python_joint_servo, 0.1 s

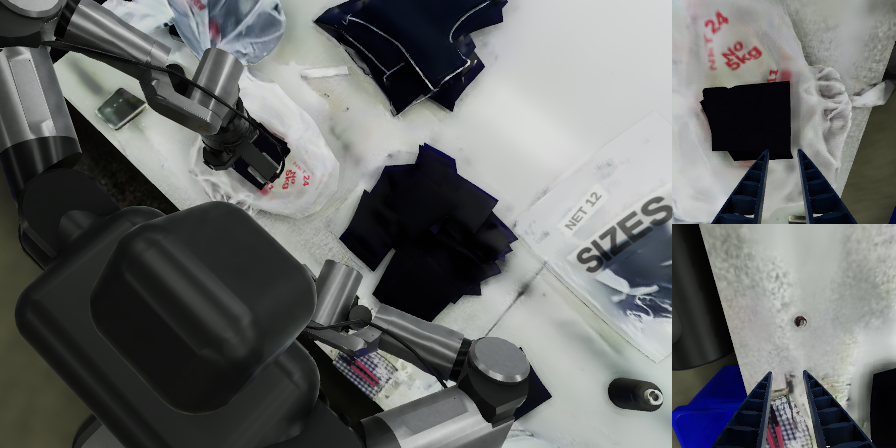R joints -65 -41 95 -127 132 -78 115, 165 -83 39, 0 0 -100, 100 -10 0, 31. L joints -77 85 -95 -128 -103 -59 -69, 260 280 123, 0 0 -100, -100 -9 0, 28. Camera 110 -144 1150, 18 17 -97, 69 -72 0
right.servo_j([-1.134, -0.712, 1.663, -2.220, 2.304, -1.366, 2.013])
right.gripper.move(0.031)
left.servo_j([-1.350, 1.476, -1.657, -2.226, -1.798, -1.034, -1.204])
left.gripper.move(0.028)

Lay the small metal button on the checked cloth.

right.servo_j([-1.209, -0.647, 1.700, -2.155, 2.256, -1.318, 2.060])
right.gripper.move(0.032)
